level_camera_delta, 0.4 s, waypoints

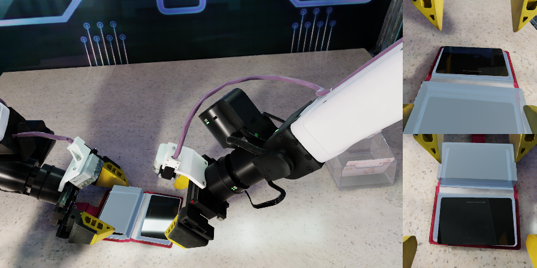R -56 451 333, -73 69 5, 8 1 100, 95. L -165 468 352, 88 46 -7, -7 -1 -100, 93. Camera 495, -2 66 75, 100 4 0

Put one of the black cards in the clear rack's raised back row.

R478517508500503493495 L500500500500500500497
